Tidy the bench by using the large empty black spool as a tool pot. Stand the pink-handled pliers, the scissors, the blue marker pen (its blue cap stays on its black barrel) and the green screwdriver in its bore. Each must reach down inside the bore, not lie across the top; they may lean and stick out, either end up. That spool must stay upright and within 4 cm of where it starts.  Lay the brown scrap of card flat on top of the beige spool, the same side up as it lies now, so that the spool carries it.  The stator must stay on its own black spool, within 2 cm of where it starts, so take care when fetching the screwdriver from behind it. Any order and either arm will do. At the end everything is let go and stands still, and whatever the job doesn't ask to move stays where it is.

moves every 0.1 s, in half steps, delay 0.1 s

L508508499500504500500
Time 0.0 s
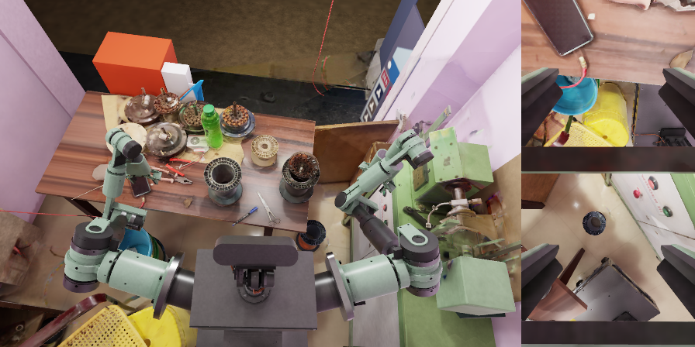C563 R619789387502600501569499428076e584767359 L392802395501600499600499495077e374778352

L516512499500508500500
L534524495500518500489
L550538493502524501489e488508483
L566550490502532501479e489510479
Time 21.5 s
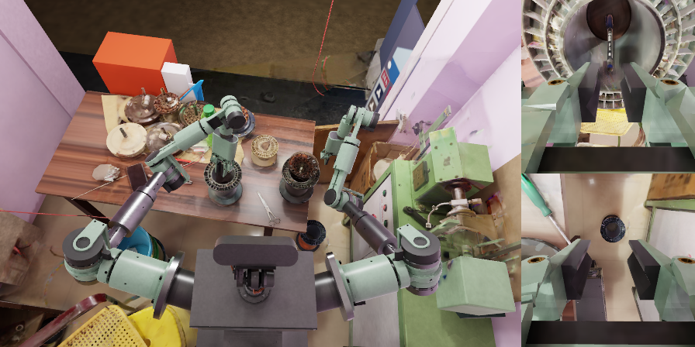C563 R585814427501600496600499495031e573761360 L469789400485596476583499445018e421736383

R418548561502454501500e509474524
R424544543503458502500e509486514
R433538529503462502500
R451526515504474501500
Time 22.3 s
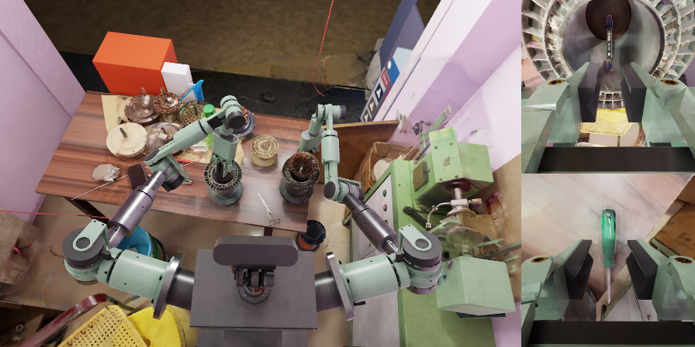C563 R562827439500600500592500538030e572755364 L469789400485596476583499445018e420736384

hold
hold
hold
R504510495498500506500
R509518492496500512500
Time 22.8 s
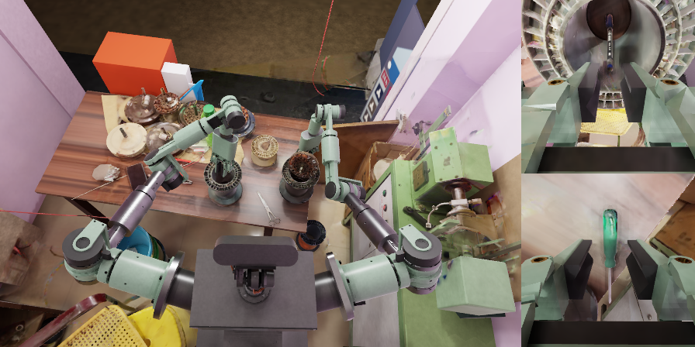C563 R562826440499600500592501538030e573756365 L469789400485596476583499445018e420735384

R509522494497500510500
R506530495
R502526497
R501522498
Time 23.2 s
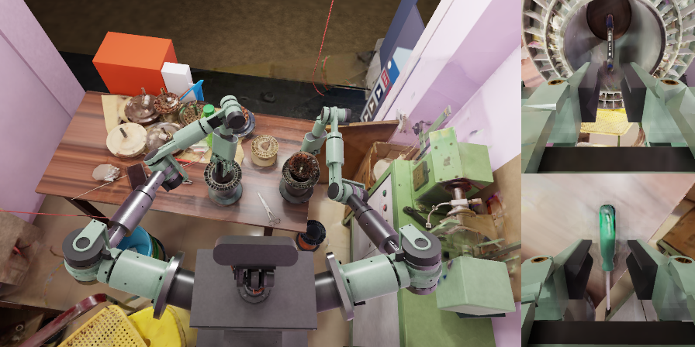C563 R563831439494600498592506538030e576758364 L469789400485596476583499445018e420735384

R500516500e516508499
R500512500e517508501
R503506500499500502493
R501500498499500502493
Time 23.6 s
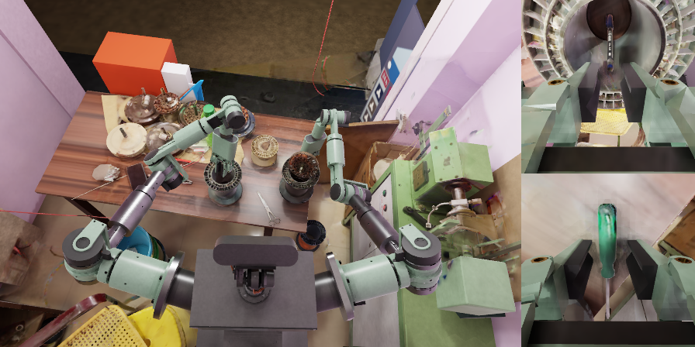C563 R563834439493600498592507539029e578759364 L469789400485596476583499445018e420735384

R500498500500500500473
R500500500500500500478
R500500500500500500487
R500500500500500500487
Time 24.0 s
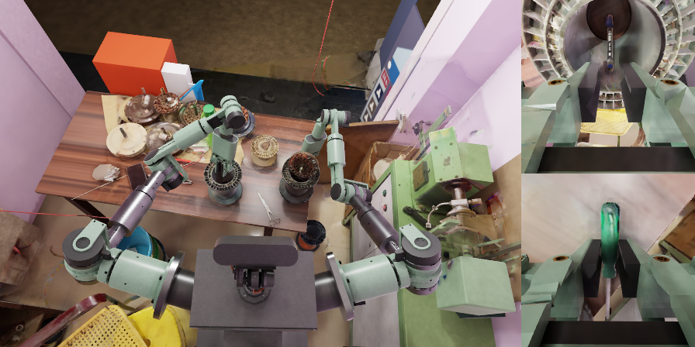C563 R563834439493600498592507538014e579759365 L469789400485596476583499445018e420735384

R500500500500500500487
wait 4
R499486502 L502498501504504495500
R495472504502498501490 L505496504506506489500
R476454515502486507490 L508492509511514478500
R456440524503476510490 L510492510517520471500
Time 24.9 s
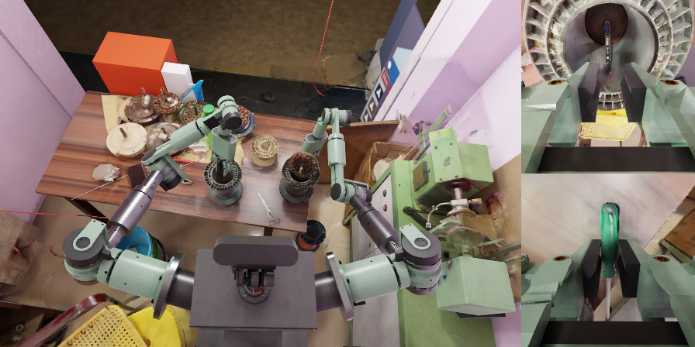C563 R563831439492600497591508540014e578758365 L470788401491598480581496441018e416737384

R436422521506466515490 L512490514521524463507
R421414515509458517490 L515488517524528458507
R410420502512458517490 L515488517526528457509
R400426489513456520490 L515488514524528455506
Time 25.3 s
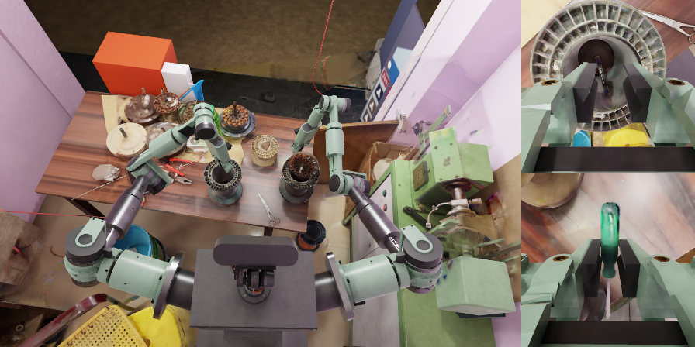C563 R548815442481598500575514565014e575751369 L474785404518598496564485424024e401745382

R396440471513454520490 L513488513523528457508
R397452457515454519490 L513488513524528458506
R397458444518454519490e474536465 L515488514524526455505
R399462435518454519490e480538464 L515488514523526457500
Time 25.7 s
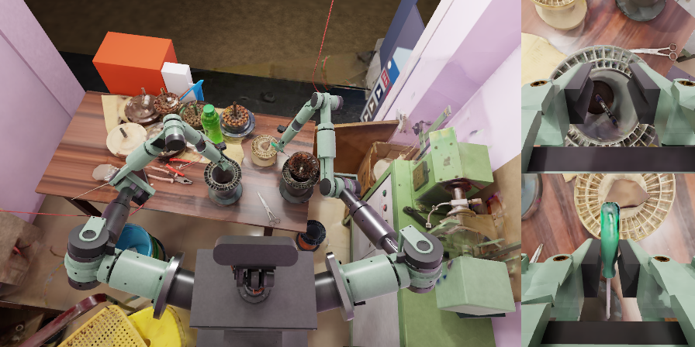C563 R526801436466594502545514588014e567751365 L478781407550586506538484409031e383757374

R408458430517454518490 L513488513523526457500
R413454426517456518490 L514488511523528457500e464562432
R427454431516462515490 L511490508519524462500e481552443
R439458438514468511490e495514486 L511490508515520467500
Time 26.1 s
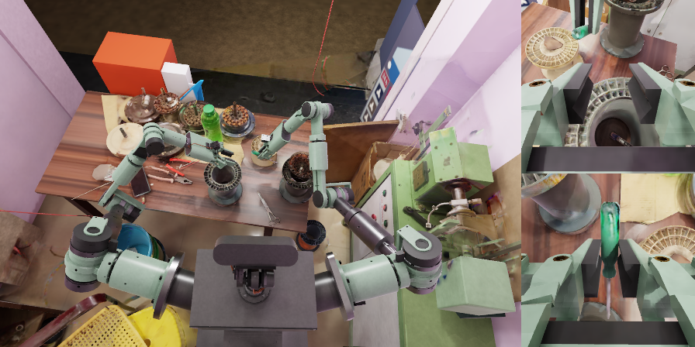C563 R506791421454589501511505599014e562757358 L481778410576564507513494401031e373769361

R457470457510478507490e510510500 L508494506511514476500
R476482472505486504490 L505496504507508485500
R491490488502494501490 L502498501502504494500
R497498498
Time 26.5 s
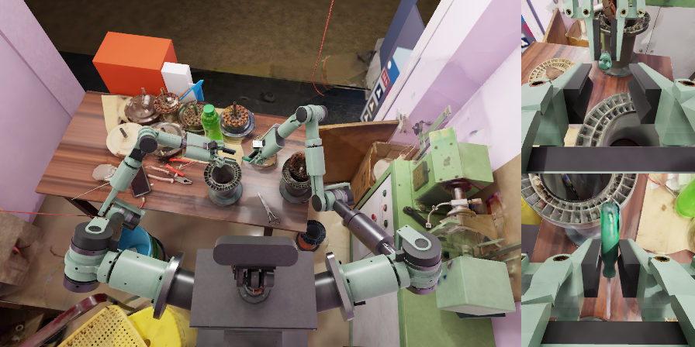C563 R498785413450586499496499600014e561759356 L483776411586551503503501400031e372774355

hold
hold
L513508503
L525514507
L536516505
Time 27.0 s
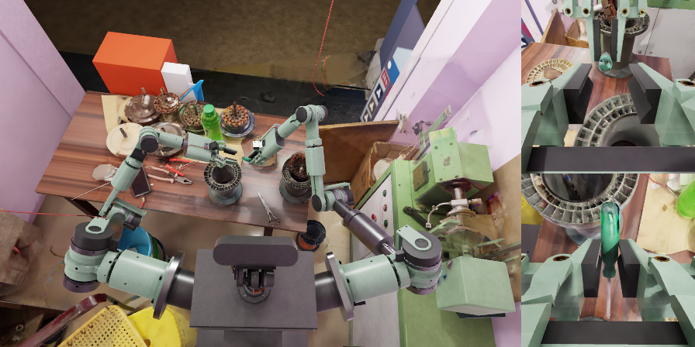C563 R498785413450586499496499600014e561759356 L484778411586550502503499400031e373775355

L539520505
L533518503
L527514501
L514508501500500500469
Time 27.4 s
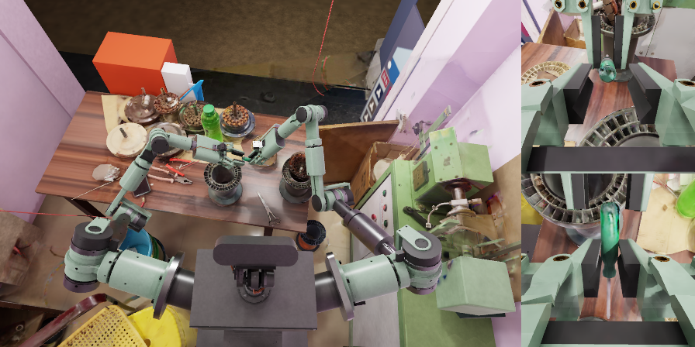C563 R498785413450586499496499600014e561759356 L492782412586550502503499400031e378776356

L503502500500500500469
L500500500500500500480
L500500500500500500492
L500500500500500500492
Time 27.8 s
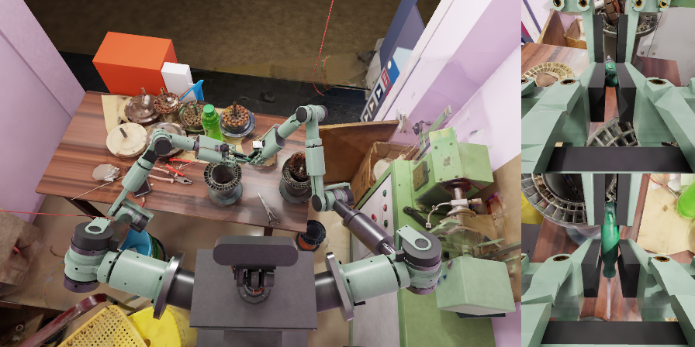C563 R498785412450586499495499600014e561759356 L493782412586550503503500400008e379776356

L500500500500500500492
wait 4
R500500500500500500518
R500500500500500500518
R502500501500500500516
R500500500500500500505
hold
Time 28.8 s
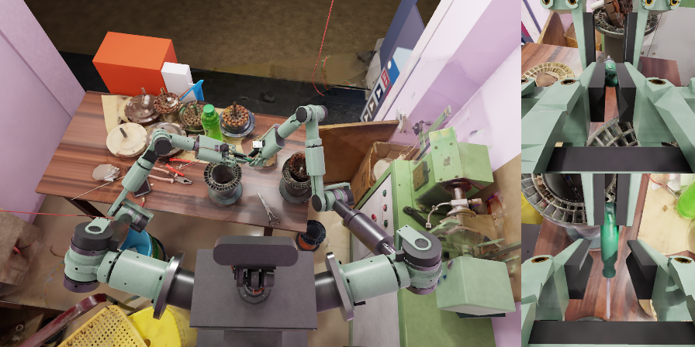C563 R498785412450586499495499600030e561759356 L493782412586550503503500400008e379776356

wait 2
R507490500
R513478500
R522464501 L487496500
R529450502e529484532 L473490499
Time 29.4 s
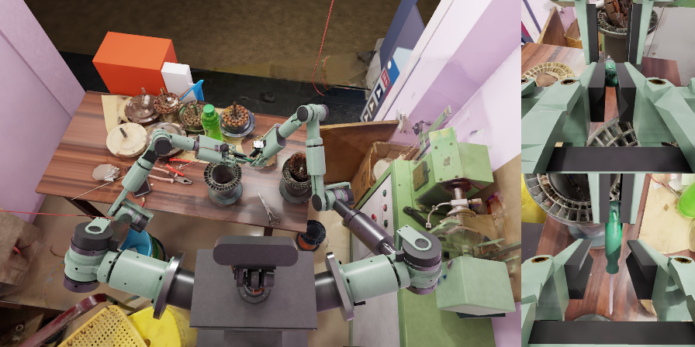C563 R500783412450587498495499600030e562758357 L492782412586550503503500400008e379776356

R522460501e533488530 L467482497502504504492
R518474503 L468476496503508510493
R509486502 L474466495508516519492
R502496501 L476460492509522527492
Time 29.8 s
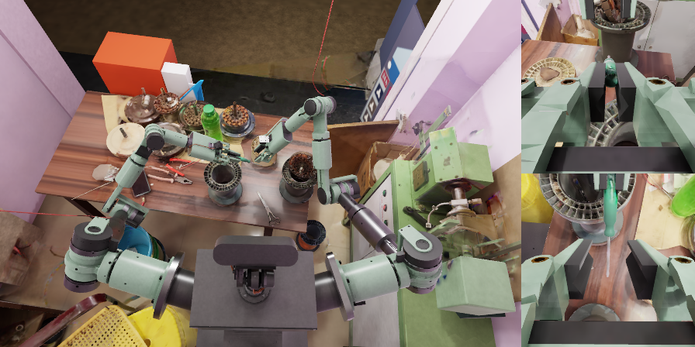C563 R504776412450587498495499600030e566756362 L486778411583555499498501400008e376771360

L472446491512528534492
Re518502509 L467438490515534539492
Re521504509 L467440490516536542492
L467446490516534542492
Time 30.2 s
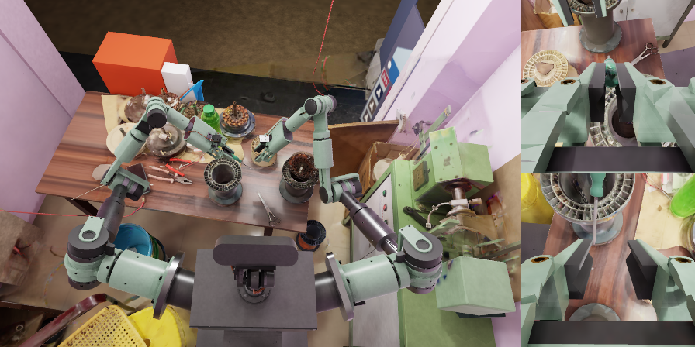C563 R504775412450586498495499600030e567756363 L479768409563576488474506404008e380750377

L467458490516534542492
L467468490517534543492
L470478490515530539492
Re520502507 L474486491512526534492
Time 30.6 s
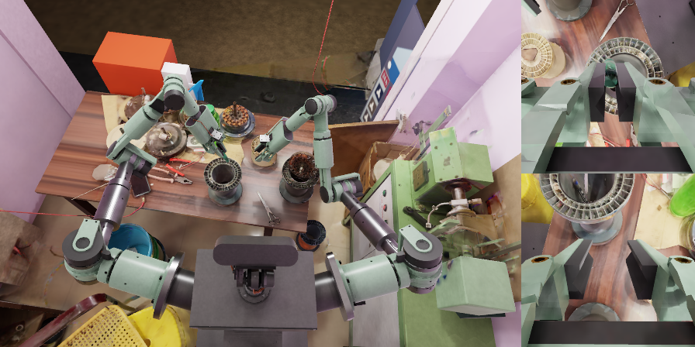C563 R505775412450586498495499600030e568756363 L471761406532594486449504414008e391729388

Re521502509 L484490495507516523492e541470509
L490494497505510514492e528486503
L497498498504506505492
hold
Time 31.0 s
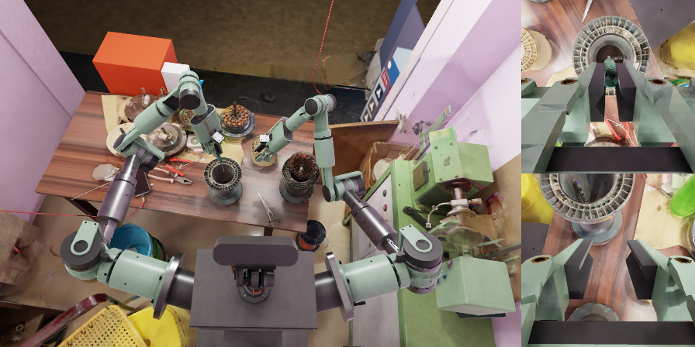C563 R505775412450586498495499600030e570756364 L468759405515598487438499421008e399722390

hold
hold
hold
hold
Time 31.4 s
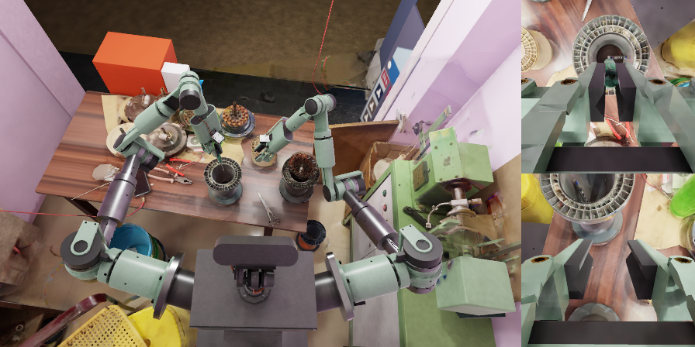C563 R504775412450586498495499600030e571756364 L468759405515598488438500422008e399722390

hold
L500514500
L501526498
L505550496500500503492
L506568495502500504492
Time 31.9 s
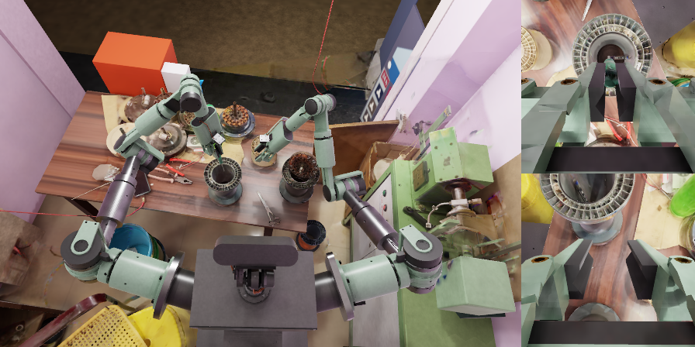C563 R504775412450586498495499600030e571756364 L468763405515598488438500421008e399724390

L506576495502500504492
L506578495
L508578493502500504492
L506578495
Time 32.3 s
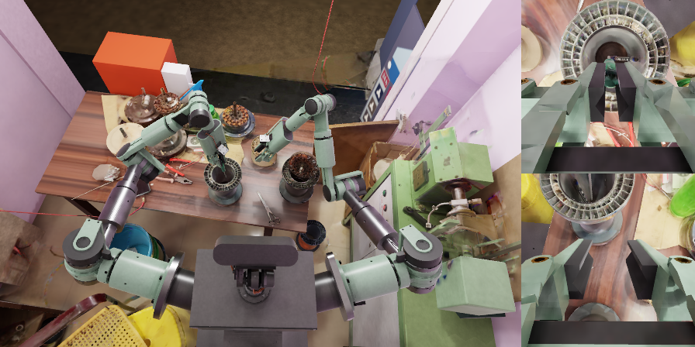C563 R504775412450586498495499600030e571756364 L470779404512599490438500421008e398734387

L506576495502500504492
L505576494e509550479
L505556494e506540482
L504540495500500503492
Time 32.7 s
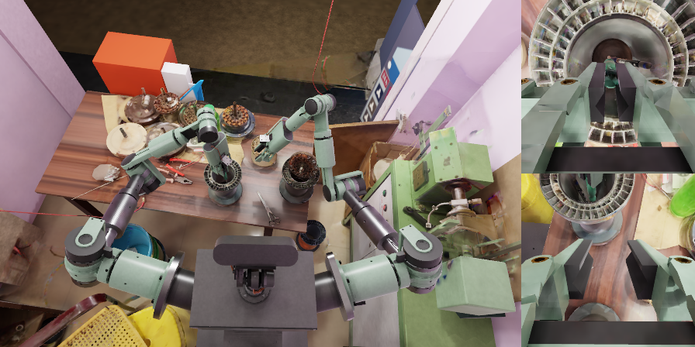C563 R504775412450586498495499600030e571756364 L471795402510599491438499421008e399743383

L502530497
L502526497
L501522498
L500520500
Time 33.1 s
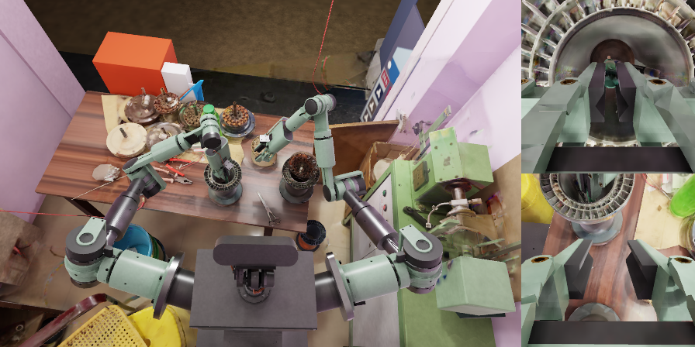C563 R504775412450586498495499600030e571756364 L472801402509599492438499421008e399746382

L500512500500500500515
L500504500500500500515
L500500500500500500513
L500500500500500500505
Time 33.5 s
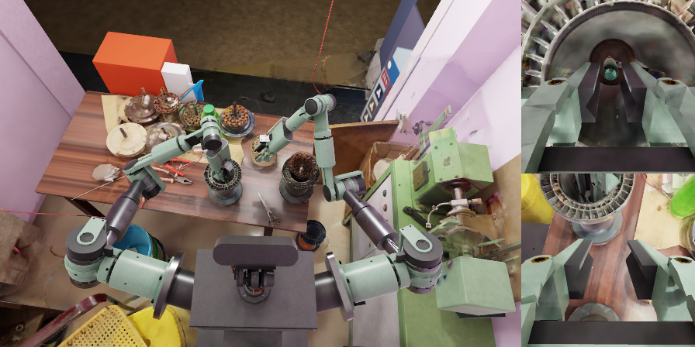C563 R504775412450586498495499600030e571756364 L472803402509599492438499421020e399747381

hold
hold
hold
hold
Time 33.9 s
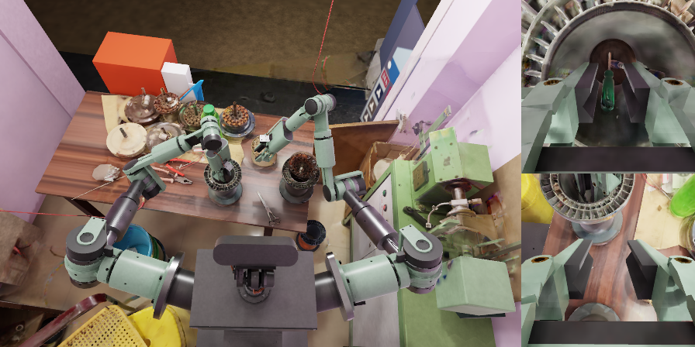C563 R504775412450586498495499600030e571756364 L472803402509599492438499421021e399747381

hold
hold
hold
L500488500
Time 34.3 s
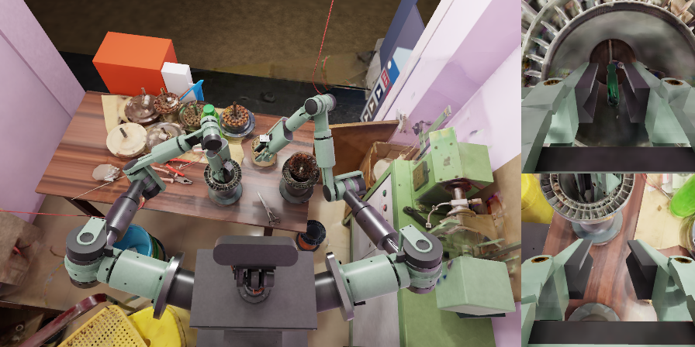C563 R504775412450586498495499600030e571756364 L472803402509599492438499421021e399747381

L498476499
L497460500
L498446503
L505446494501502498500
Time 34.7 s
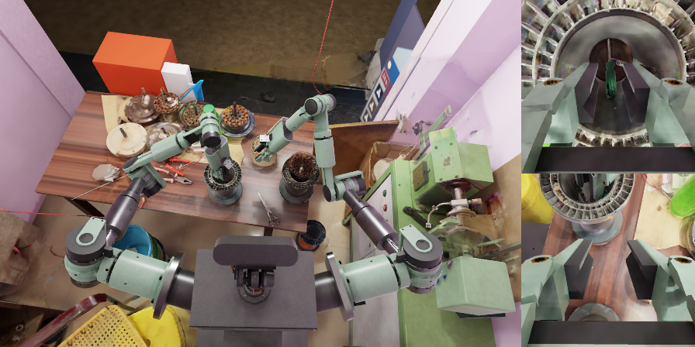C563 R504775412450586498495499600030e571756364 L471797402509599492438499421021e400745382

L511448483503504500500
L525464464505508504509
L537478448506510505509
L556490430506516505517
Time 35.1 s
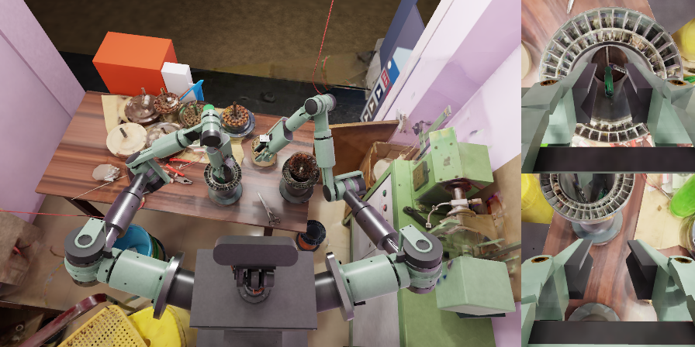C563 R504775412450586498495499600030e571756364 L475788397507600494435500424026e405741384

L571496421508518506513
L580520428511518506520
L583544437510520507514
L578562447510518507518
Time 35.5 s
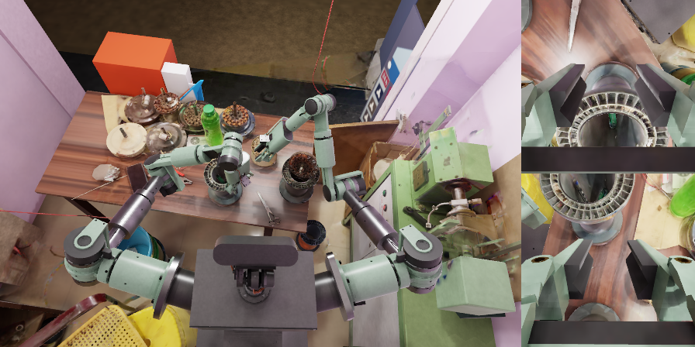C563 R504775412450586498495499600030e571756364 L491790381502600500426502433046e421741381

L574576456508518506512
L570584461507516508510
L569586465507514508505
L567588465508516506500e559502469
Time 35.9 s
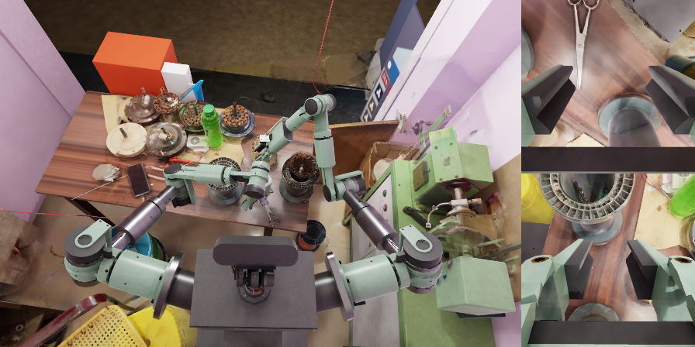C563 R504775412450586498495499600030e571756364 L507806372497600506418501443061e436745374

L564588469508516506500e560496468
L554576476505514506500
L551566476505510504500
L535546484503506502500
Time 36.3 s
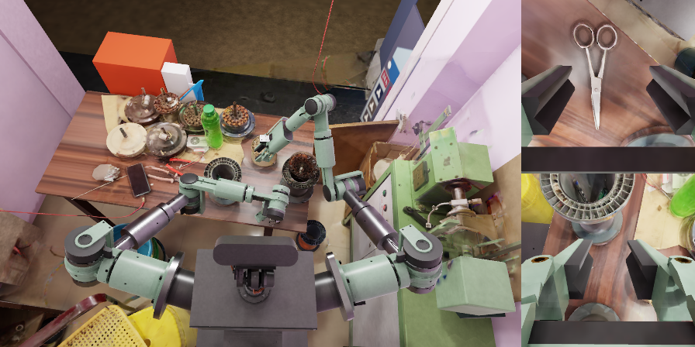C563 R504775412450586498495499600030e571756364 L520824366494599512412500452061e448745366

L520528487502504501500e526468499
L509512494
hold
hold
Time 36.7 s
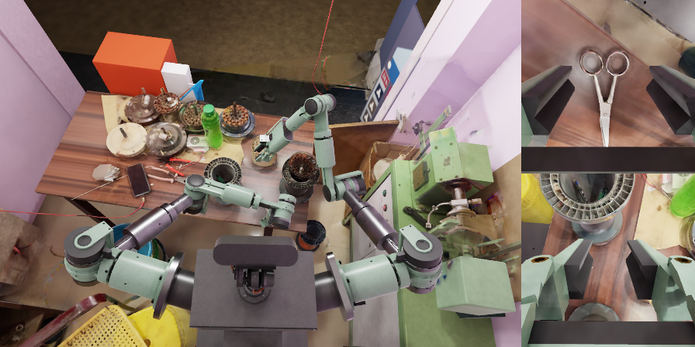C563 R504775412450586498495499600030e571756364 L523830363493599513411500455061e453743364

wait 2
L503510502502502501500
L504520505502504501500
L504526505
L503530502499504502500
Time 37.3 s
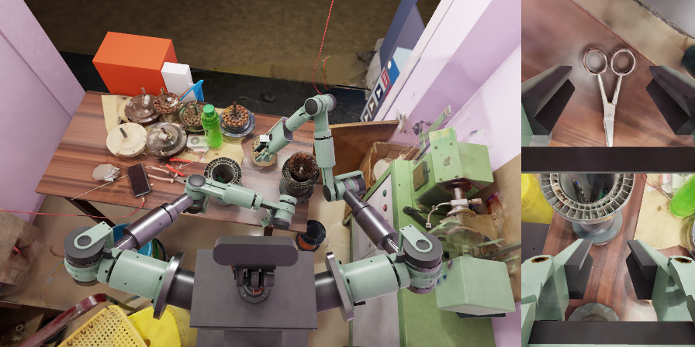C563 R504775412450586498495499600030e571756364 L524833365493599514410500456061e454742364

L502522501
L500514503
L500512500
L500510500
